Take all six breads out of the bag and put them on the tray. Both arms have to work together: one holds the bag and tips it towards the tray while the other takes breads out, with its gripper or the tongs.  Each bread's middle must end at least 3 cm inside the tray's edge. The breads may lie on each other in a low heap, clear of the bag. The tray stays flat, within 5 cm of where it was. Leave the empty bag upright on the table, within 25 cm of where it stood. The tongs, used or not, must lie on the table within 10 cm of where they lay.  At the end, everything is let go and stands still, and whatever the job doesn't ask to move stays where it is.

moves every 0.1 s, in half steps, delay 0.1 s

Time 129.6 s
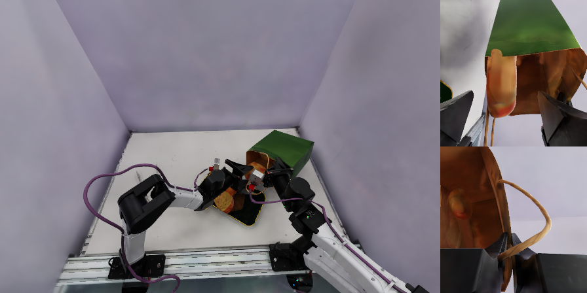C549 R555638354477507597512401510008 L533666353571520568509402519086

R500504498 L497522512496502508460
R500504498 L492524508496502508460
R500504498 L492524506496502508460
R502504500 L490522506496502508460
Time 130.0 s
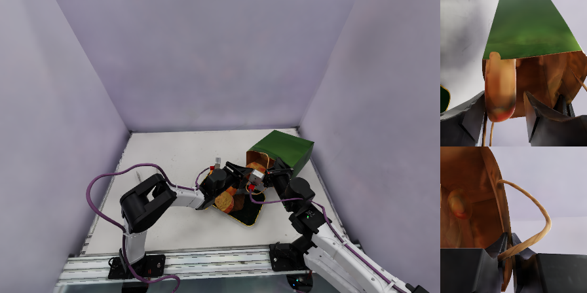C549 R555638354477507597512401510008 L534666354571520568509402519046

R502504500 L490520506496502508460
R502504500 L490518506496502508470
L490518506496502508470
R500504498 L490518506496502508470
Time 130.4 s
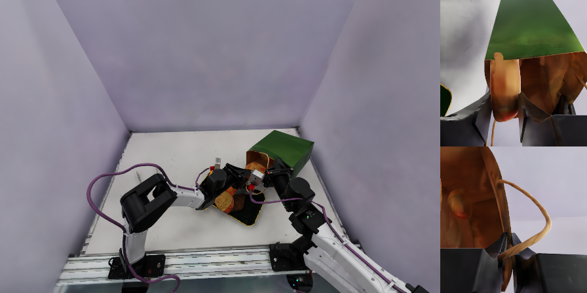C549 R555638354477507597512401510008 L534667354571520568509402519031

R500504498 L490518506496502506490
L490518506496502506490
R502504500 L492516506498502506490
L492516504498502506490
L492516504498502506490
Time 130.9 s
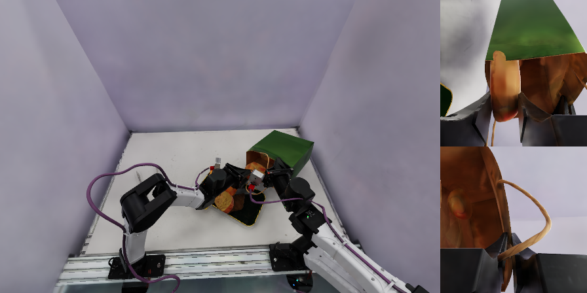C549 R555638354477507597512401510008 L534667354571520567509402520031

L492516504498502506490
L492516504498502506490
L492516504498502506490
L492516504498502506490
L492516504498500506490
L494516502498500506490
L496514502498500506490
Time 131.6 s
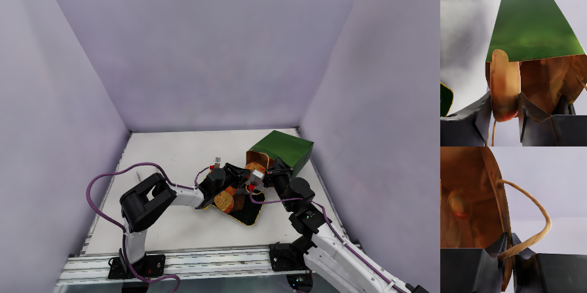C549 R554638354476507597512401510008 L534667354572521566510402520031

L496512502
L496512502
L496510502
L496510502
